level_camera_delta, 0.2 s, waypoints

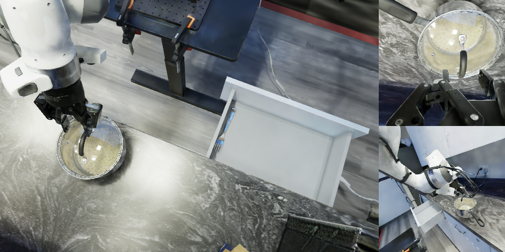R -263 639 152, -9 91 -41, 98 2 -18, 49. Camera 823, 0 97 24, 100 0 0

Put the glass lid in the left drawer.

R500525480499500498495
